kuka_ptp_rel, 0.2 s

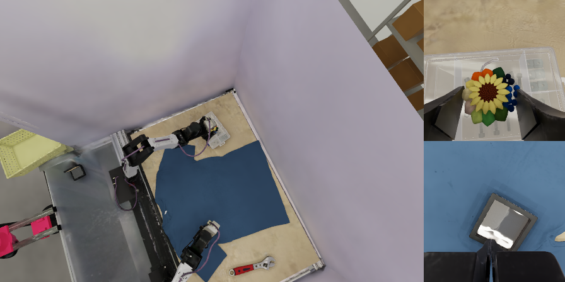R joints 32 83 44 -21 2 3, 264 -146 41, 43 23 -87, 48 -88 0, 0. L joints 7 116 66 24 0 1, 540 367 62, 89 10 -45, 11 -99 0, 64. Camera 385 24 1313, 10 21 -97, 91 -41 0

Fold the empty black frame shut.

L: GRIP(40.0)
